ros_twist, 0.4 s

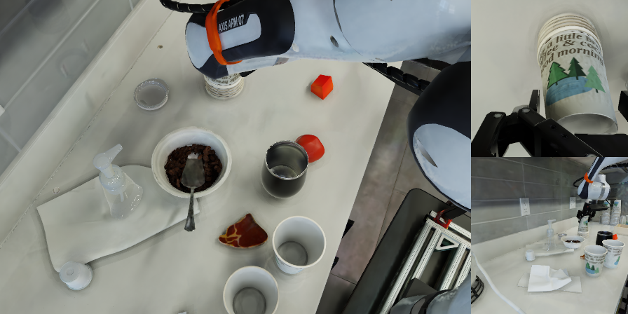R 615 -225 124, 36 -14 -92, 34 94 0, 82. Camera 242 255 789, 27 -38 -88, -81 -58 0

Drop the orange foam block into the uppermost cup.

twist: {linear: {x: -0.001, y: 0.001, z: 0.095}, angular: {x: -0.01, y: 0.00, z: 0.00}}
gripper: {position: 0.082}
